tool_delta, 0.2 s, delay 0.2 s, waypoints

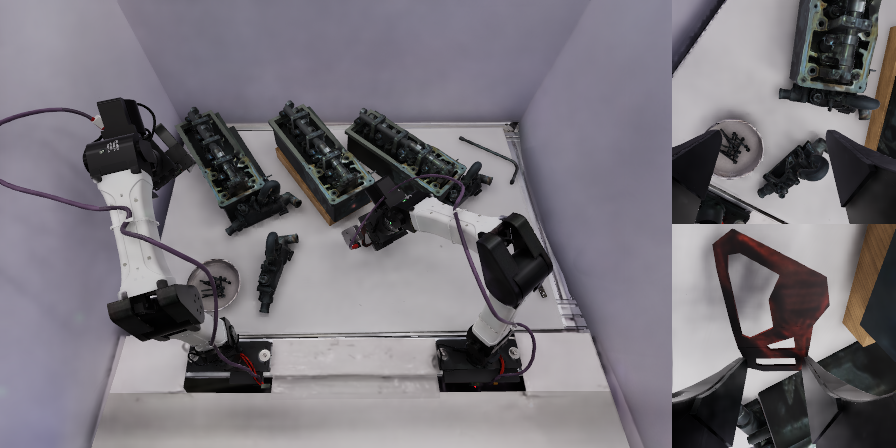R 137 900 509, -20 93 31, -47 -37 80, 46. L -368 652 483, -26 80 55, 75 -19 64, 86. Camera 963, 0 87 49, 100 1 0

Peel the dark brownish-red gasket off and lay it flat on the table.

R502440500539498499454 L500500500500500500500
